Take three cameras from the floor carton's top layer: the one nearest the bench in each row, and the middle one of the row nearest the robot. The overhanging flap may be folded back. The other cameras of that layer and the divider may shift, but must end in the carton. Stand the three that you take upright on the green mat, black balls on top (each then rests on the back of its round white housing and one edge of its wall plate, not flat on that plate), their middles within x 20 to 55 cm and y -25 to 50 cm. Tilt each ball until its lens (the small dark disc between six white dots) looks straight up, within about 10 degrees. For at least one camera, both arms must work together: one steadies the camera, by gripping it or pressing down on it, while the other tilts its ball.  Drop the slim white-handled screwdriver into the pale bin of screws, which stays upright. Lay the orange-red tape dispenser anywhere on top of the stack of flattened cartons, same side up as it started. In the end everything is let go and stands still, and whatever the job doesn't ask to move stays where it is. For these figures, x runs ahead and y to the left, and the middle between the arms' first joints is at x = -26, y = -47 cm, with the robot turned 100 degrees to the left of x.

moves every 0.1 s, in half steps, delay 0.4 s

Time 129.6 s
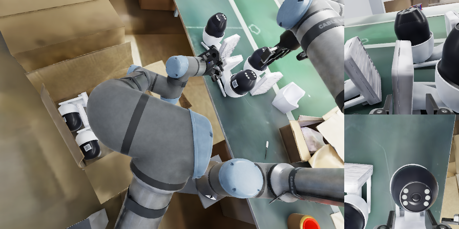C564 R630622366500600500407500463041 L600654382581540543541515410045

R500494500 L489500497
R500494500 L489500497
R500494500 L489500497
R500494500 L491500496
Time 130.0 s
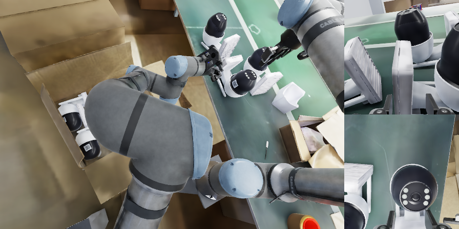C564 R630621366500600500407500463041 L599654382581540543541515410045

R500494500 L491500496
R500494500 L491500496
R500496500 L491500496
L492502497
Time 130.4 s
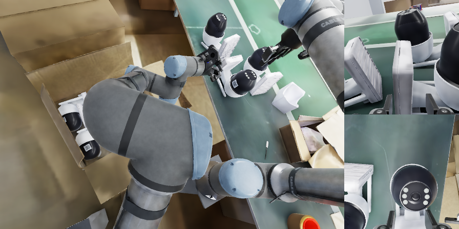C564 R630620366500600500407500463041 L599653381581540543541515410045

L493502499
L495502498
L496504500
L496504500
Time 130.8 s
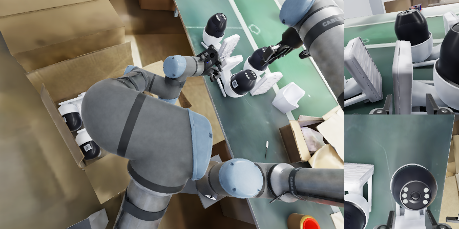C564 R630620366500600500407500463041 L598653381581540543541515410045

L496504500
hold
hold
hold
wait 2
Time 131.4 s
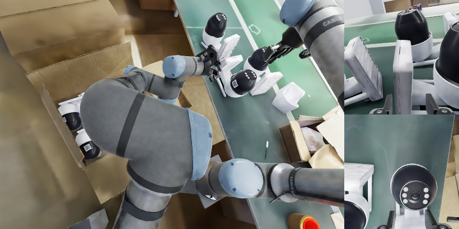C564 R630619366500600500407500463041 L597653381581540543541514410045

hold
R509510486498502501500
R531538452500510504500
R560574399500518509500
R582614339502530512500
R591650287503538514500
R572624320502532512500
R559638299504534512500
